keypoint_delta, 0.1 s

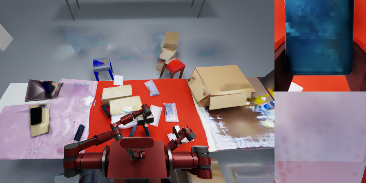R 375 1319 328, -1 100 0, 28 0 -96, 92. L 82 1319 435, 7 94 -33, -98 -1 -22, 34. Camera 1381, 0 83 55, 100 0 0

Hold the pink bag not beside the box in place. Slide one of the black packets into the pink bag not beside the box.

R499492499507500481496502523 L499492501525500505477500494
